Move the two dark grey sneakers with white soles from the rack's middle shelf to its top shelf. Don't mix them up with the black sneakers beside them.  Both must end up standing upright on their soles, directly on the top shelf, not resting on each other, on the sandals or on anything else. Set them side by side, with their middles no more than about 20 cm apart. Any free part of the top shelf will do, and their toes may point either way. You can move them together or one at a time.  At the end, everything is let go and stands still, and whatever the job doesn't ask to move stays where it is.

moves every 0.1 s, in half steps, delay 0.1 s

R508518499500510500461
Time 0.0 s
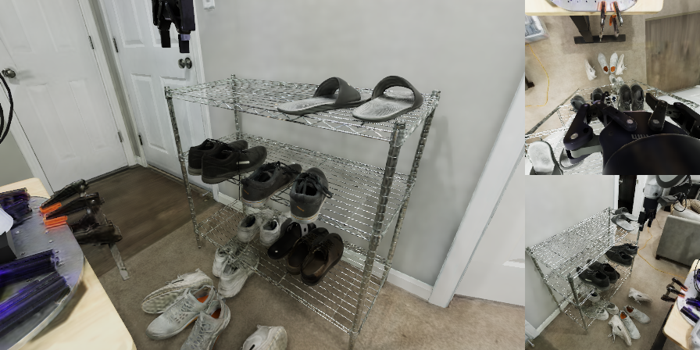C528 R449512416489599505433489573088e379407329

R516534498500518500461
R528560498500532498463
R538578498500542498474
R530564499500534498484
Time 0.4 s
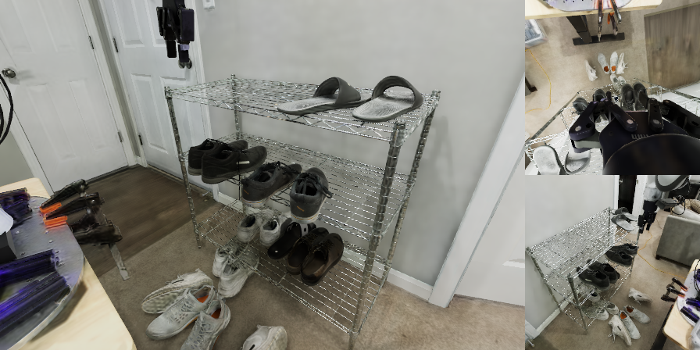C528 R450517415490599505439490579060e380407330

R532568499500538498494
R536570500500542498500
R531554501500536498500
R533564501500538498500
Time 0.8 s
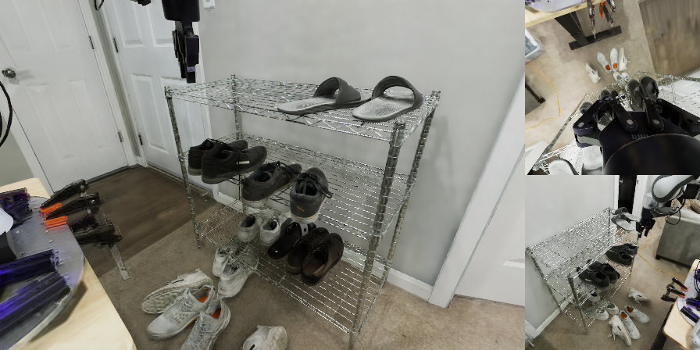C528 R455528414492600506454491588048e385408335

R536570500500544498500
R531558501502536498500
R532566499502538498500
R536572500502542498500
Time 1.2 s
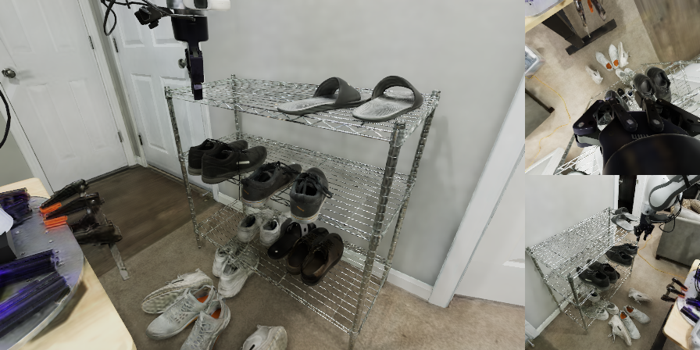C528 R459537414494600506470493595049e390409340

R529558502502536498500
R533566501500538498500
R536572500500544498500
R533558501500536498500
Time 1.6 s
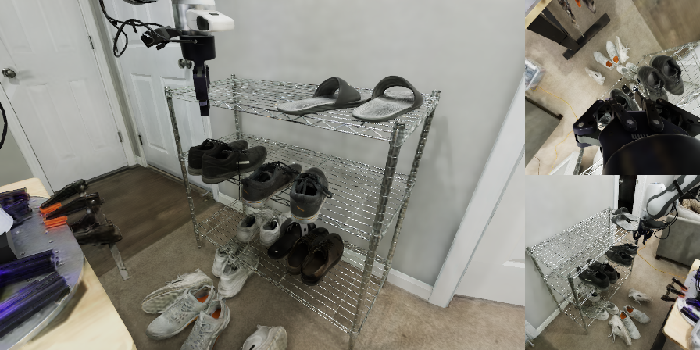C528 R463546413497600506488493599049e395411345

R536566500500538498500
R541572502500544498500
R537556504502536498500
R541564506502538498500
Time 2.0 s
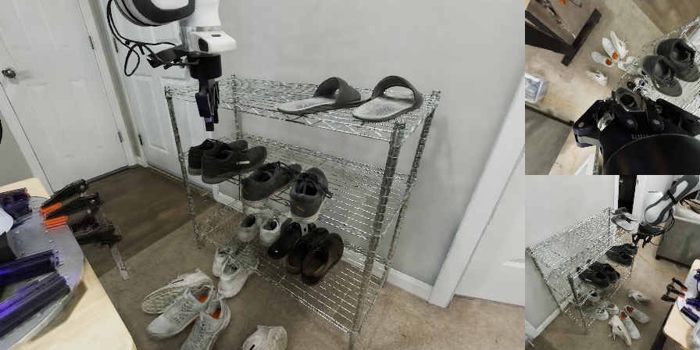C528 R467556412499600506506494600049e401414350

R546572507502544498500
R540558508502536498500
R542568508500538498500
R544572509500542498500
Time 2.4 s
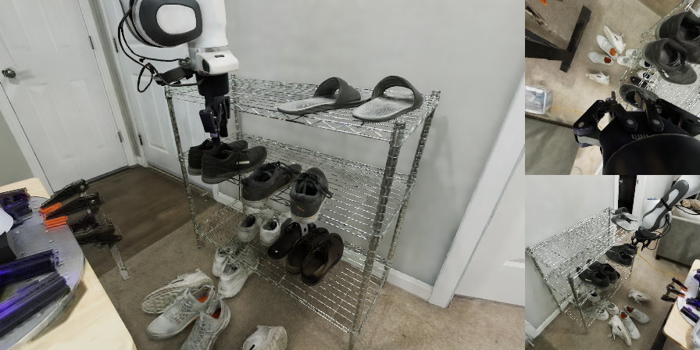C528 R471566411501600506524494597049e407418356

R538560510500536498500
R536560510500534498500
R534556511500532498500
R534552511502532498500
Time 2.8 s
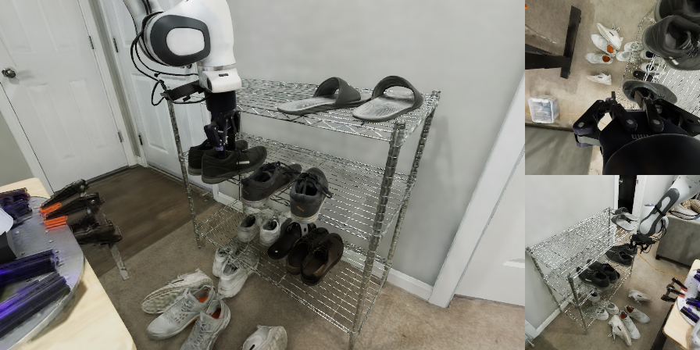C528 R475575411502600505540495592049e412423361

R532546511501528496500
R528538510499524496500
R524532510500520498500
R522526511500518498500
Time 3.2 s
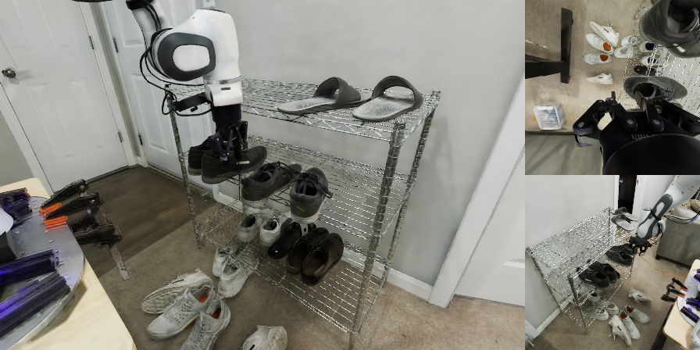C528 R478581410503600504550495586049e416428366

R522522511502516498500
R522520509501514496500
R519520507501514496500
R517518507500514498500
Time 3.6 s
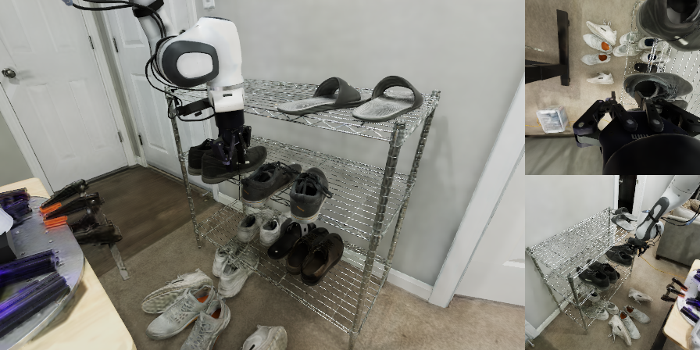C528 R480584411503600504555495583049e418430368

R513514508500512498500
R513508508502508498500
R511504508502506498500
R509502509
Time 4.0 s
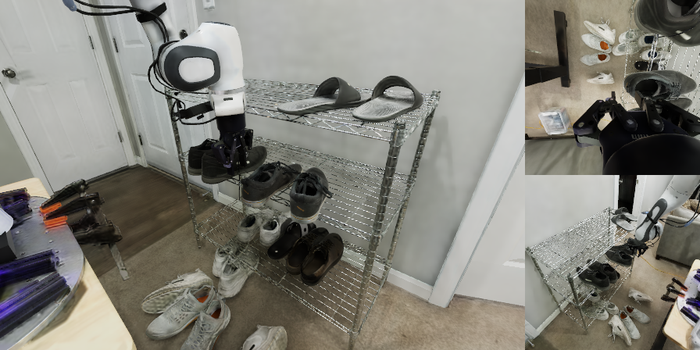C528 R480586411504600503558495581049e419432369

R509500509
R509500509
R507502507
R505502503
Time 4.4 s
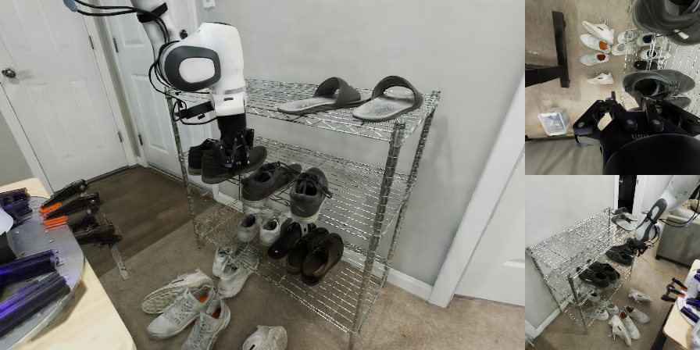C528 R481586411504600504559494580049e419432369

hold
hold
hold
hold
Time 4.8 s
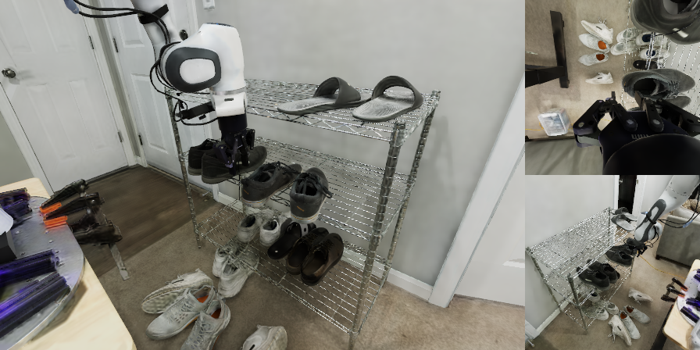C528 R482587412505600504560494580049e419433370

hold
R510510515
R523520529500502500500
R526540534
R526560534
R516552524
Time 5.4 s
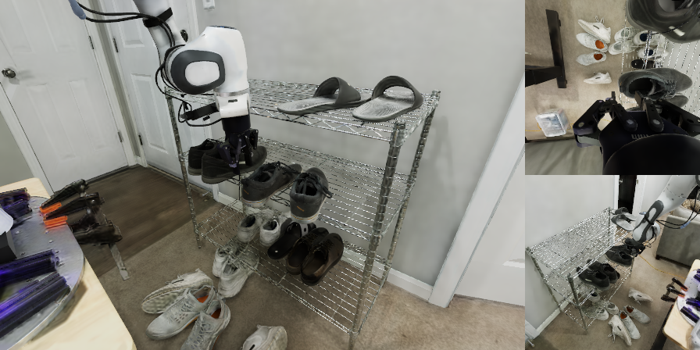C528 R484589415506600504560493579049e420435372

R510556515
R506552511
R504548512
R502534510
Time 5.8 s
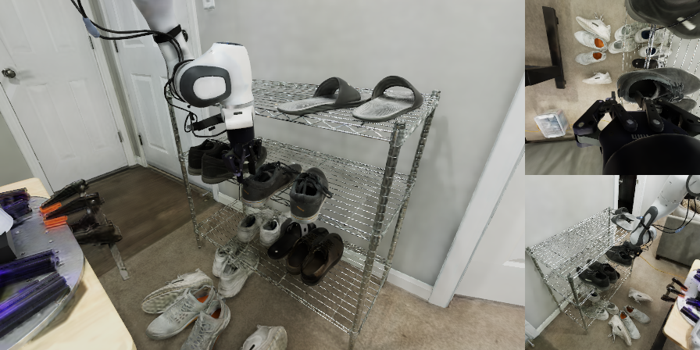C528 R486597416506600503561494579049e423442376

R502530510
R502524510
R500522510
R500522510
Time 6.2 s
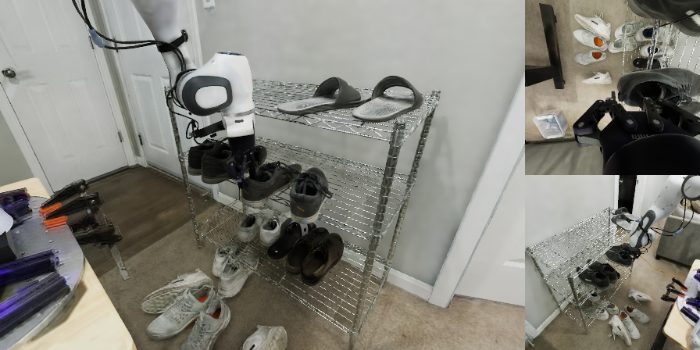C528 R487601416506600502561495579049e425446378

R499522508
R499522508
R499522508
R499516508
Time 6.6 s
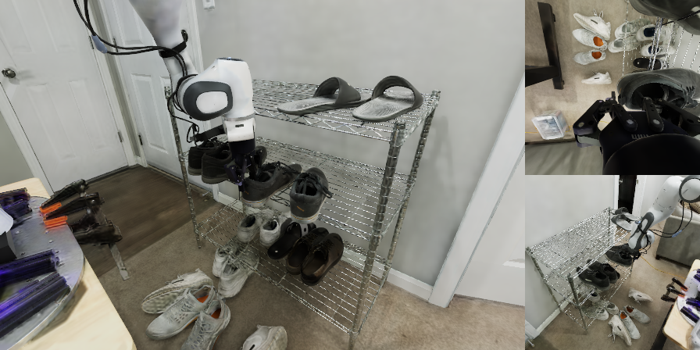C528 R487604417506600502561495579049e426448379

R499510506
R499504506
R499500506
R499500506
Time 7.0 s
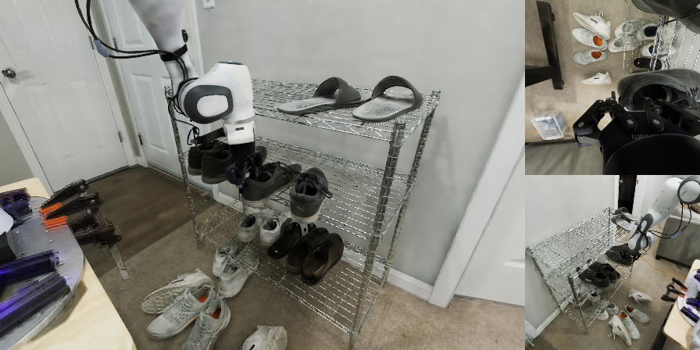C528 R487606417506600502561495579049e426449380

R499500506
R499500504
hold
hold
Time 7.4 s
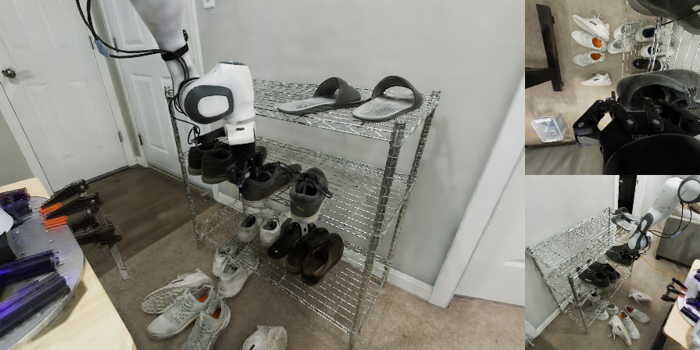C528 R487606418505600504562494578049e427449379

hold
hold
hold
hold
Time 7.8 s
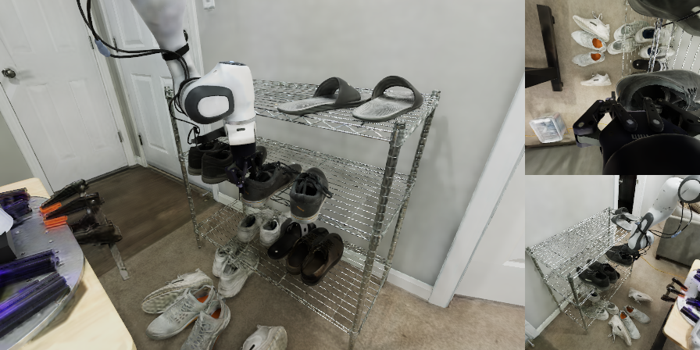C528 R487606418505600504561494579049e428449378

hold
hold
R500498498500502500460
R500498498500502500460
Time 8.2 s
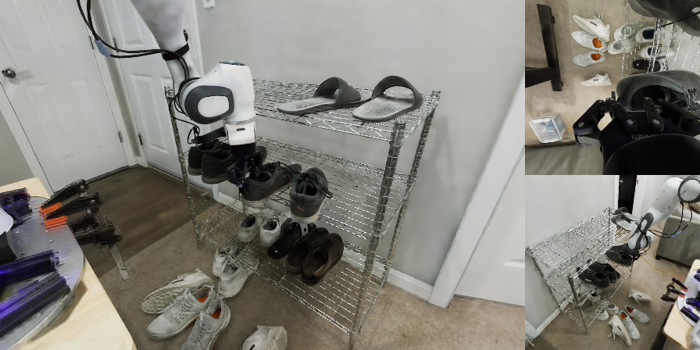C528 R487606418505600504561494579047e428449378

R500500498500502500460
R500500498500502500465
R500500498500502500476
R500498500500502500482
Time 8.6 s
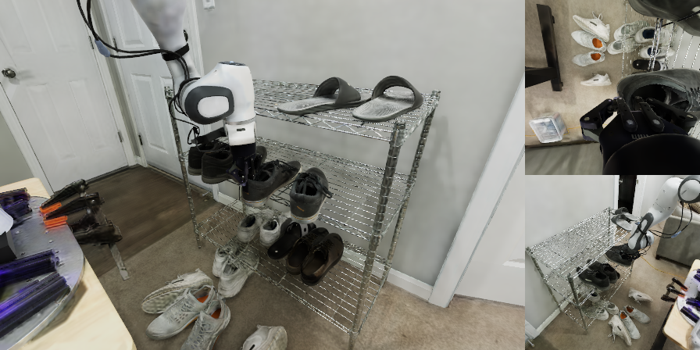C528 R487606417505600504561494579018e428450378

R500494502500502500483
R503492504500500500483
R503490504
R503490504
R503492504
R503492504
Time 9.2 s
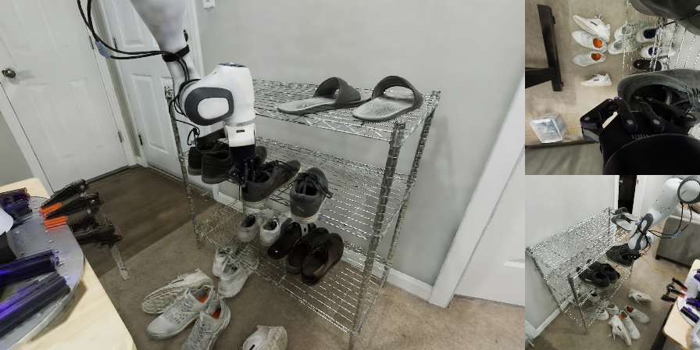C528 R486607417505600504561494579018e428450378

R500494502
R498494500
R498496498
R495498497
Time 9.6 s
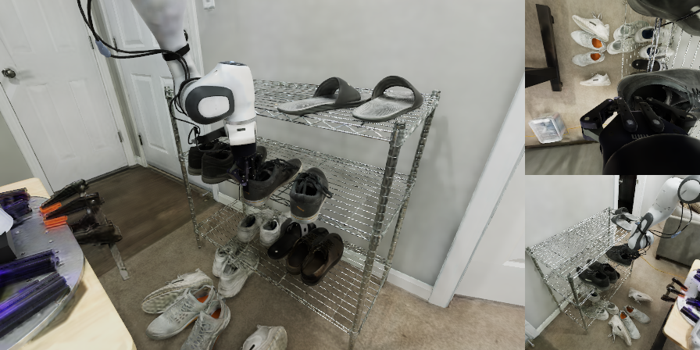C528 R487606418505600504561493579018e428449378

R487480494
R479462493
R470442491
R463428486
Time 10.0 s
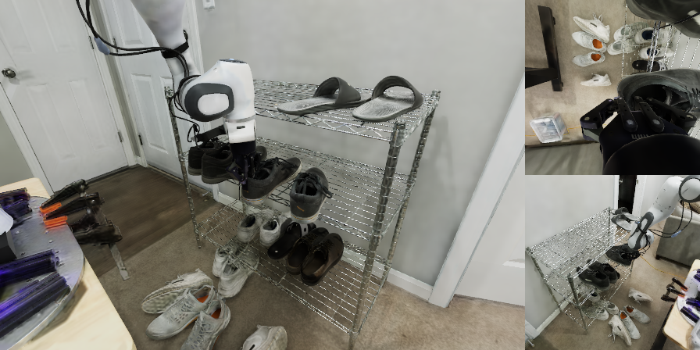C528 R486604418504600504561494579018e427448378

R469442485
R477462485
R485482484
R492496485
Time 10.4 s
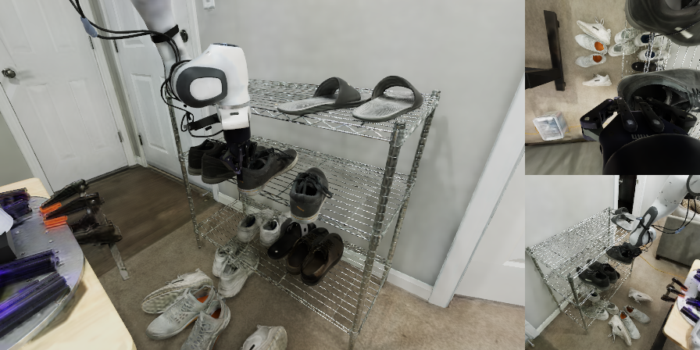C528 R483596418504600505560494580018e422441376

R494502487
R496502490
R497500494
hold
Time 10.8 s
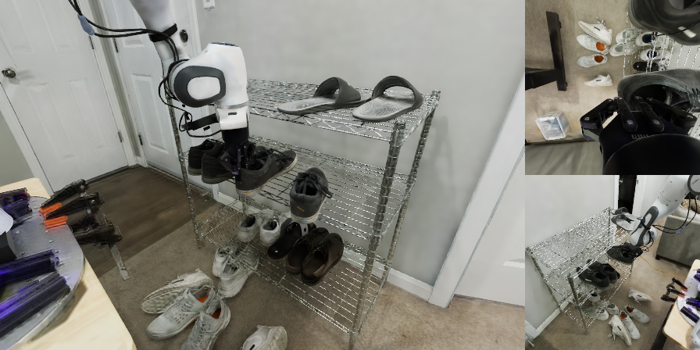C528 R482596416504600504561495579018e422440376

hold
R502496502
R502498502
hold
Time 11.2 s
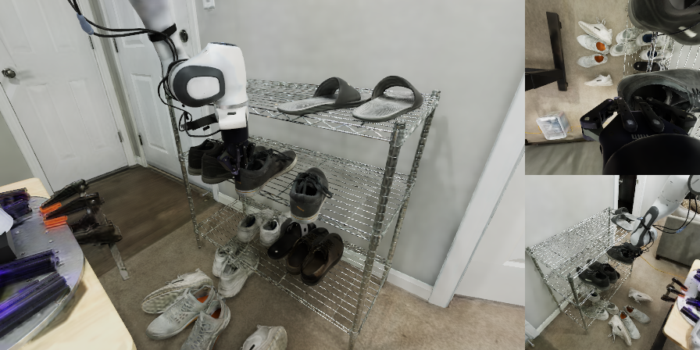C528 R482596416504600504561495579018e422440376

hold
hold
hold
hold
hold
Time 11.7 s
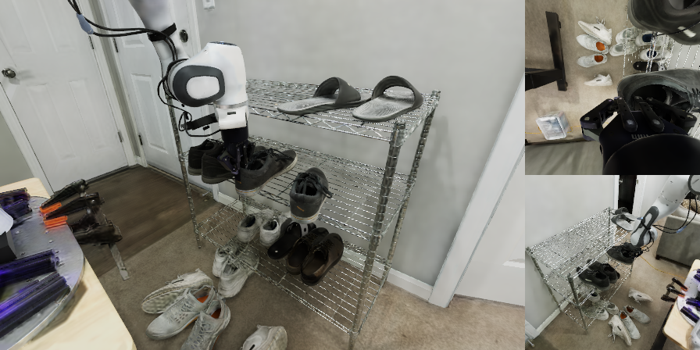C528 R482595416504600504561494579018e422440376

hold
R479494485
R457488468
R434480454498502502490
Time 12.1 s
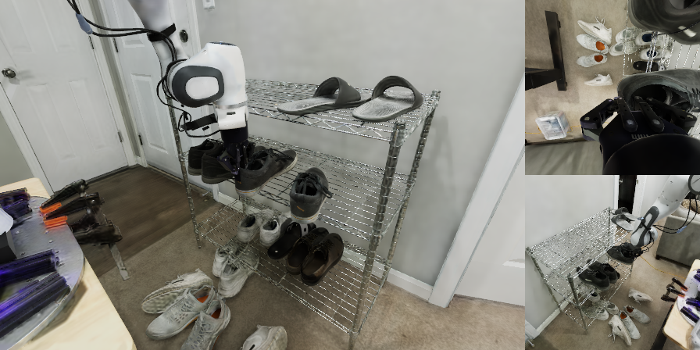C528 R481596416505600504561494579018e421439375

R421472446
R414466443
R435470460
R433468460
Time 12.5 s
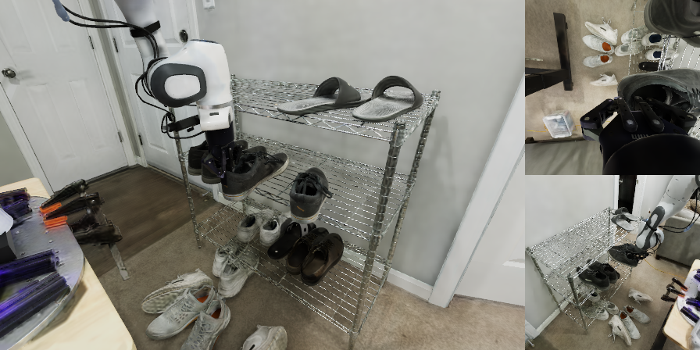C528 R472594408504600502561496579018e418434373

R431468460501500504490
R422468454
R436474466
R434468466
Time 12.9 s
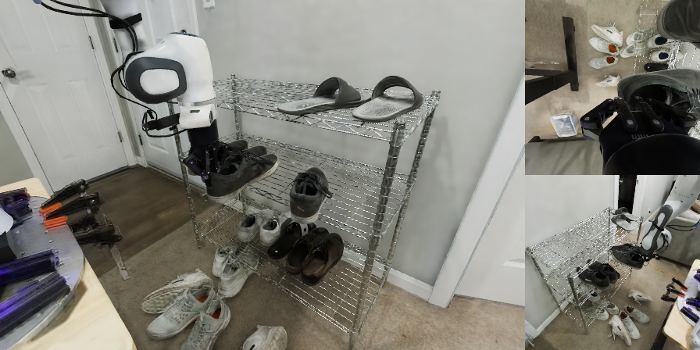C528 R462591401503600501562497579018e414429369

R432464464502500502490
R425460459
R438466469502500502490
R426448465501500504490
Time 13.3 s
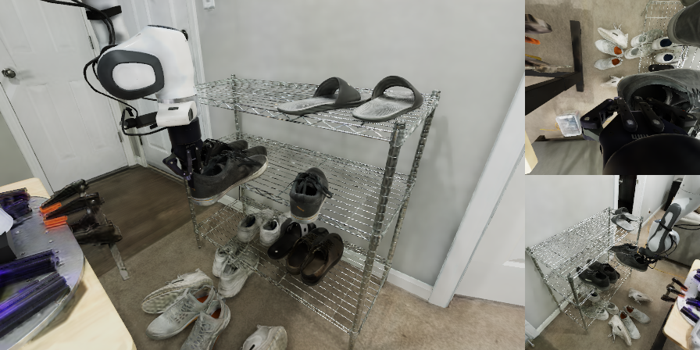C528 R453587394502600500562498578018e409424365

R411430459
R399404461501502504490
R389382465
R394360480
